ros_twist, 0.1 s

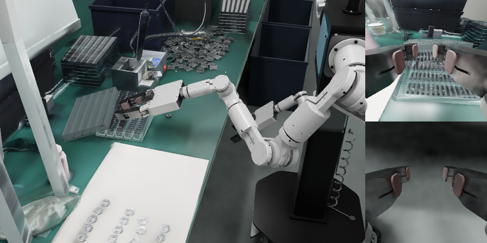R 410 -438 -418, 74 0 -67, 0 -100 0, 101. L 854 192 106, 92 3 -39, 3 -100 1, 53. Base. Camera 302 1677 1165, 16 -80 -58, -98 -19 0

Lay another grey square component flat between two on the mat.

right_twist: {linear: {x: 0.000, y: 0.000, z: 0.000}, angular: {x: 0.00, y: 0.00, z: 0.00}}
right_gripper: {position: 0.101}
left_twist: {linear: {x: -0.010, y: 0.076, z: -0.022}, angular: {x: 0.12, y: -0.23, z: 0.03}}
left_gripper: {position: 0.053}
cmd_vel: {linear: {x: 0.000, y: 0.000}, angular: {z: 0.00}}
